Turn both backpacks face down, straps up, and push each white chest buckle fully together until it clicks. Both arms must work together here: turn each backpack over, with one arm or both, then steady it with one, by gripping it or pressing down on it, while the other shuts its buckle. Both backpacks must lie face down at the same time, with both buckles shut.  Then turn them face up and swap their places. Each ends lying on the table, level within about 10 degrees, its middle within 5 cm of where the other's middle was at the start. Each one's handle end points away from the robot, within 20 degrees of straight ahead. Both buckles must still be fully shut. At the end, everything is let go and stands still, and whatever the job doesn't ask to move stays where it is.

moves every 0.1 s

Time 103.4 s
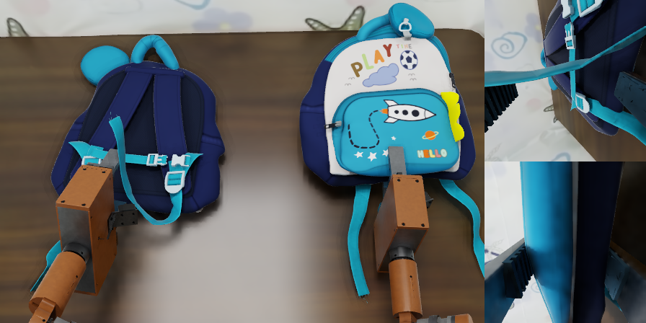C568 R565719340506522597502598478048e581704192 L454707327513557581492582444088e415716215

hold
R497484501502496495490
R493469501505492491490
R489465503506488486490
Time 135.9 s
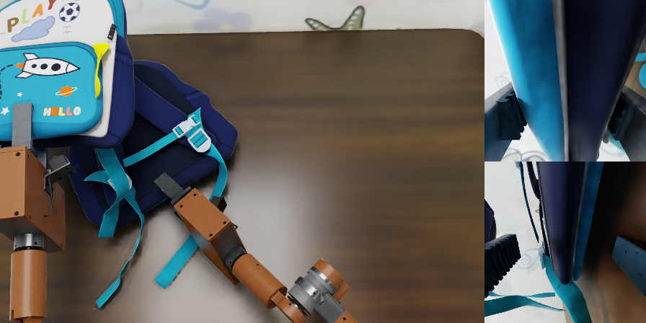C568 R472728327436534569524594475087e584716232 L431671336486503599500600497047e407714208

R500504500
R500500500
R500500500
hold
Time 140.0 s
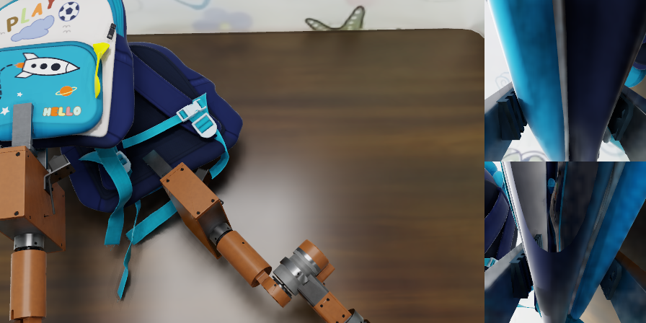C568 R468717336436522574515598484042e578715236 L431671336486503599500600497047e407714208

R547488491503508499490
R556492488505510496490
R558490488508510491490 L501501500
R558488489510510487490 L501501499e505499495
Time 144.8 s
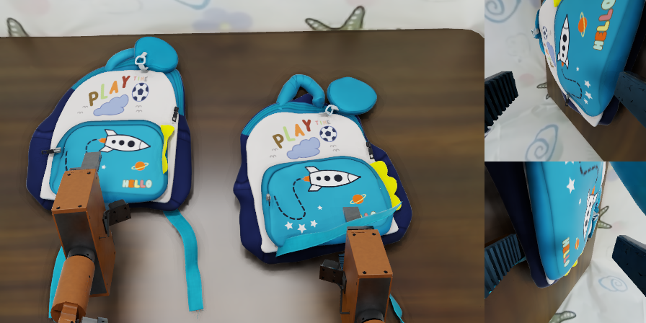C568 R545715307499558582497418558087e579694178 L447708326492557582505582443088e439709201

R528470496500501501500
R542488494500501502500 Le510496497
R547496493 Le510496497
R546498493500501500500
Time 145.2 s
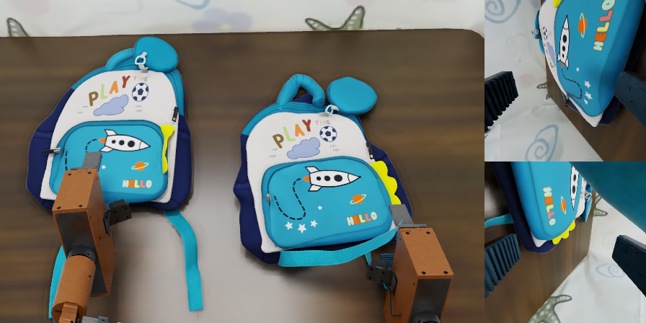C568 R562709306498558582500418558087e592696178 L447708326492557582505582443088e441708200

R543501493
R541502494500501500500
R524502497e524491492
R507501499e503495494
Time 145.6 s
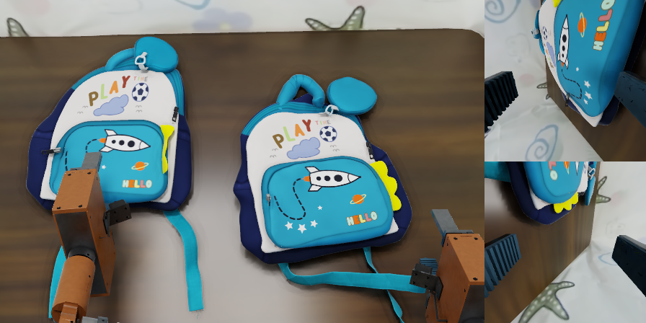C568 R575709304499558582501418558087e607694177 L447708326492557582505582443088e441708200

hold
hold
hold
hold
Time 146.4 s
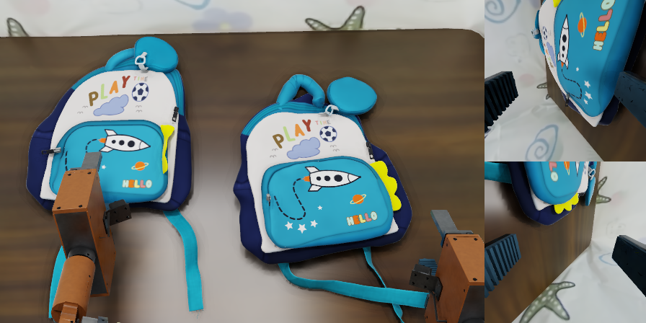C568 R575710304499558581501419558087e607694177 L447708326492557582505582443088e441708200

hold
hold
hold
hold
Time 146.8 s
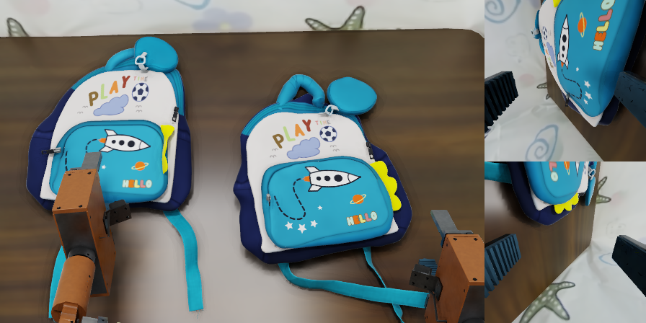C568 R575710304499558581501419558087e607694177 L447708326492557582505582443088e441708200

done
